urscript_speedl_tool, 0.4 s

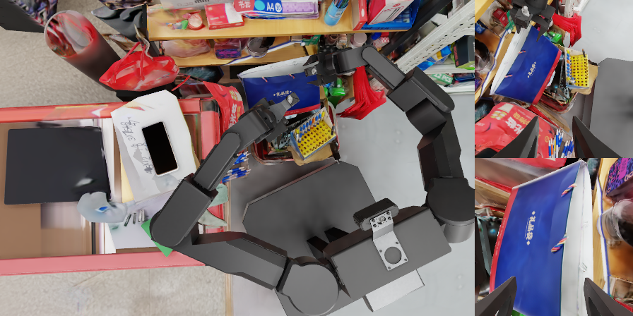R 252 1226 401, -57 82 2, -27 -21 94, 59. L 117 978 202, 46 82 34, 59 1 -81, 29. Camera 1654, 0 100 8, 100 0 0

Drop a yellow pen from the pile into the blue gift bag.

speedl(in_tool([-0.033, -0.118, -0.153, 0.40, 0.34, 0.24]), a=5) # right
rq_move(103) # right
speedl(in_tool([0.000, 0.000, 0.000, 0.00, 0.00, 0.00]), a=5) # left
rq_move(178) # left
